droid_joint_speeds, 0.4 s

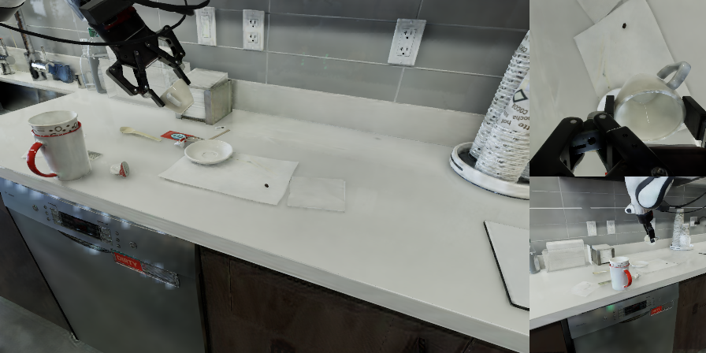R joints -6 3 9 -119 -42 132 -38, 625 -59 199, 27 -48 -83, -85 28 -44, 64. Camera 160 -455 381, 78 33 -53, 41 -91 3

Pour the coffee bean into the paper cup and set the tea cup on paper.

[-0.22, 0.20, -0.05, 0.22, 0.72, 0.09, -0.54, 0.73]
